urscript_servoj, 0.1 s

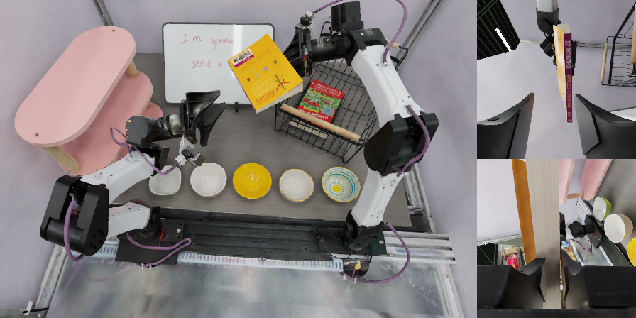R joints 14 110 115 -49 -69 45, 360 -39 363, 1 97 -26, 4 -26 -97, 15. L joints -15 65 24 73 63 66, 248 100 344, 14 -96 25, 13 -23 -96, 50. Camera -187 28 887, 46 2 -89, 6 -100 0
servoj([0.2485, 1.9225, 2.0052, -0.8550, -1.1969, 0.7832]) # right
rq_move(210) # right
servoj([-0.2611, 1.1295, 0.4275, 1.2741, 1.1013, 1.1580]) # left
rq_move(108) # left

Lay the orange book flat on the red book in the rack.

servoj([0.1537, 1.8193, 1.8306, -0.6836, -1.1710, 0.8261]) # right
rq_move(255) # right
servoj([-0.2572, 1.1192, 0.4002, 1.2567, 1.1181, 1.1558]) # left
